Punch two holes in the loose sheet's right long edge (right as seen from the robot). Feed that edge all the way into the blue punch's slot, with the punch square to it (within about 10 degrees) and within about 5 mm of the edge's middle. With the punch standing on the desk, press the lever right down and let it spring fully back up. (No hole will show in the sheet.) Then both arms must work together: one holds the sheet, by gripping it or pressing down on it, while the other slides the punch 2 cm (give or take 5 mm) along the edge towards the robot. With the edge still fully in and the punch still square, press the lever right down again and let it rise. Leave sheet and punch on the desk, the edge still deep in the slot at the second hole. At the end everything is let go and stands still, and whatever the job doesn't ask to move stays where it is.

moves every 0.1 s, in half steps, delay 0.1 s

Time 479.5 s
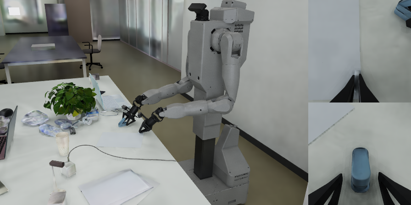C520 R445715723443571458440500580060e571662795 L475716687430571507510500599007e621663690 E500549

hold
R499500502500500500460 L500494500
R499500502500500500460 L500488500
R499500502500500500460 L502486501
R500500500500500500472 L500482500
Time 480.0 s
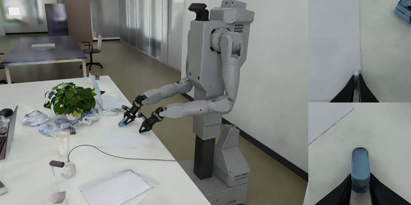C520 R445715723443571458440500580028e571662795 L475714687430571507510500599007e621663690 E500549

R500500500500500500473 L501488498
R500500500500500500473 L501488498
L500486500
L500488500
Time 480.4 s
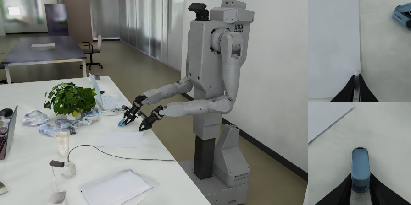C520 R445715723443571458440500580028e571662795 L475712688430571507510500599007e621663690 E500549

L501496498
hold
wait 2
R500494500500496500490 L501498498
R500486500501492498490
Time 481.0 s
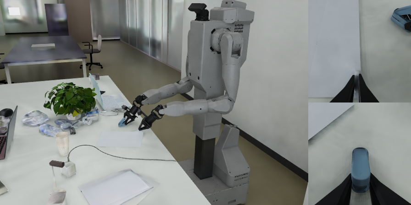C520 R445715723444571457439500579028e570662797 L475711688430571507510500599007e621663690 E500549

R500488494500478500490 L500496500
R498492495502466501490 L500496500
R493494495501462503490 L500496500
R487494499503464503490
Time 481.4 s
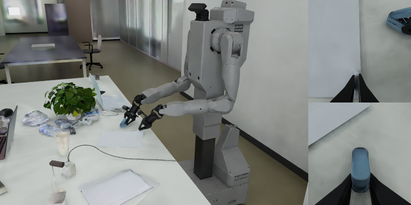C520 R447715719456571445422501563028e563659804 L475710688430571507510500599007e621663690 E500549

R488492493503464503490
R492492484501462503490
R492492484501462503490
R492494484502462501490
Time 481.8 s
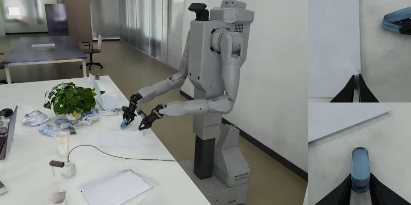C520 R448715716470571436410501543028e553656810 L475710688430571507510500599007e621663690 E500549

R492494484502464501490
R486492486501464503490
R488492487501464503490
R491494485501462503490
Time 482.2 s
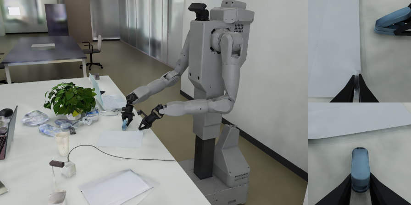C520 R449715712491572431401501513028e541651810 L475710688430571507510500599007e621663689 E500549

R490492483499476502490
R490492483499490502490
R498496484498496499490
R502500484
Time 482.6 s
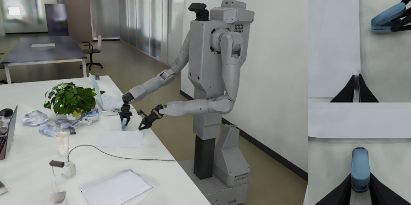C520 R446714710496571430400499506028e535649808 L475710688430571507510500599007e621663689 E500549

R504504480
R502502479
R498498480
R498498484499500502490
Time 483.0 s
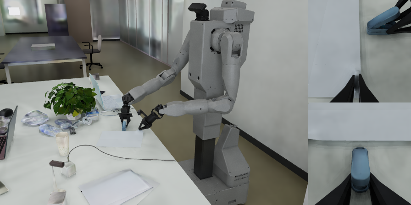C520 R447715707497571430400501505028e535649806 L475710688430571507510500599007e621663689 E500549

R499500491
R500498496
hold
hold
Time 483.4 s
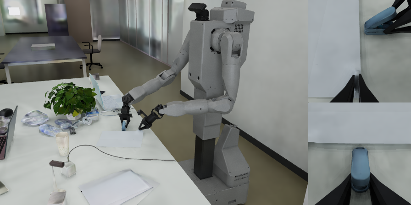C520 R447715706497571430400500505028e534649804 L475710688430571507510500599007e621663689 E500549

R499498491
R500500483
R498498478
R500498474
R499500476
R499500476
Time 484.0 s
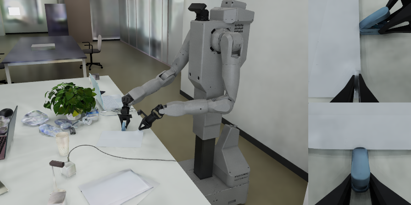C520 R446715701497571430400500505028e534649801 L475710688430571507510500599007e621663689 E500549

R500498478
R499498480
R501498487
R498500488
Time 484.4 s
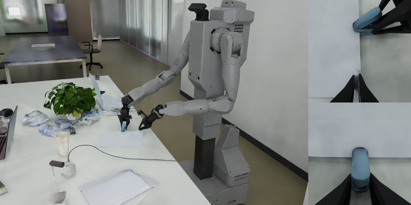C520 R447715699497571430400500504028e533649799 L475710688430571507510500599007e621663689 E500549

R499500487
R498498484
R501498481
R501498487
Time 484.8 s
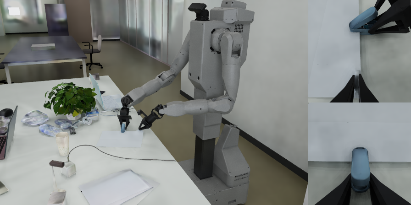C520 R446715696497571430400500504028e533648797 L475710688430571507510500599007e621663689 E500549

R500500494
hold
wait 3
R500498500500502500523 L500500500500500500508
R501498498500502500523
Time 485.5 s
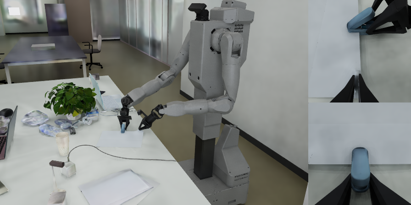C520 R446715696497571430400500505029e532648796 L475710688430571507510500599007e621663689 E500549

R500500500500502500521
hold
hold
hold
